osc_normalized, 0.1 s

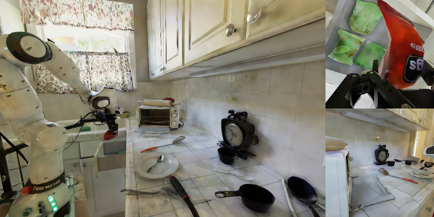R 343 278 49, 5 27 -96, -21 94 25, 63. Camera 130 -728 368, 55 82 -15, 83 -56 -2

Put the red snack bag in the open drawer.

[-0.006, 0.012, -0.079, 0.021, 0.004, -0.003, 0.45]
